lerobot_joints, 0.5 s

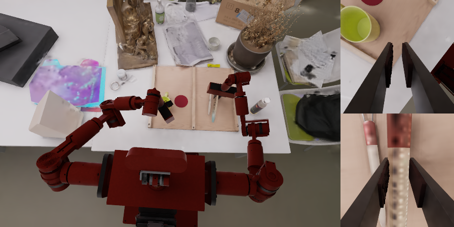R joints 155 -78 -114 -55 28 108 22, 523 -316 37, 13 0 -99, -15 -99 -2, 21. L joints -147 -114 158 -91 -48 114 -39, 336 0 196, 9 -14 -99, -83 -57 1, 11. Camera -2 -32 1166, 33 1 -94, 6 -100 1
{"right_j1.pos": 155.0, "right_j2.pos": -78.1, "right_j3.pos": -114.4, "right_j4.pos": -55.5, "right_j5.pos": 28.0, "right_j6.pos": 107.6, "right_j7.pos": 21.9, "right_grip.pos": 23, "left_j1.pos": -146.9, "left_j2.pos": -113.5, "left_j3.pos": 157.5, "left_j4.pos": -91.2, "left_j5.pos": -47.8, "left_j6.pos": 114.5, "left_j7.pos": -39.1, "left_grip.pos": 12}

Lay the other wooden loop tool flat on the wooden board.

{"right_j1.pos": 154.4, "right_j2.pos": -74.5, "right_j3.pos": -115.5, "right_j4.pos": -55.5, "right_j5.pos": 30.0, "right_j6.pos": 105.4, "right_j7.pos": 16.5, "right_grip.pos": 0, "left_j1.pos": -146.9, "left_j2.pos": -113.5, "left_j3.pos": 157.5, "left_j4.pos": -91.2, "left_j5.pos": -47.8, "left_j6.pos": 114.5, "left_j7.pos": -39.1, "left_grip.pos": 11}
